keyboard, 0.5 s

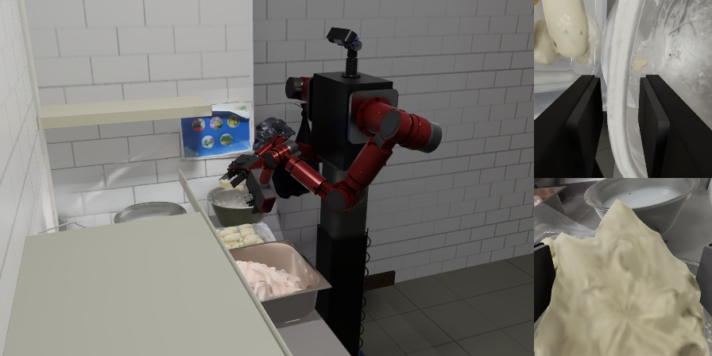R -150 689 1846, -69 43 -59, -58 17 80, 73. L -49 763 1763, -24 85 46, -39 -52 76, 20. Camera 891, 0 34 94, 100 0 0

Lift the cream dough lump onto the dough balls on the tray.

R> x3 L> d2 r13 s13 l1 z15
